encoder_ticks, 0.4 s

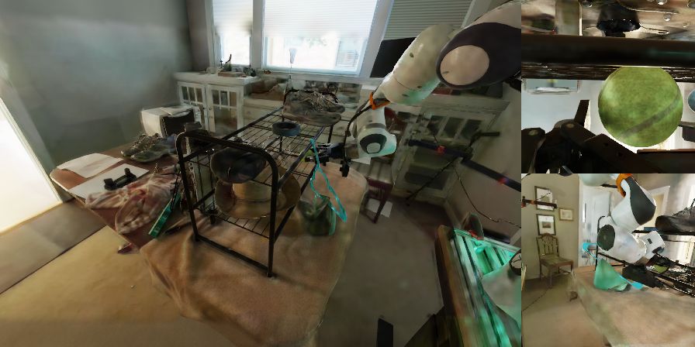R joints -3 43 -35 -115 131 113 -144, 657 -296 176, 93 18 -33, -20 98 -2, 89. Camera 403 548 591, 43 -74 -52, -85 -52 2
2019,2533,1644,738,3541,3329,408,89

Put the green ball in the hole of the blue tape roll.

2021,2544,1648,755,3549,3350,431,88
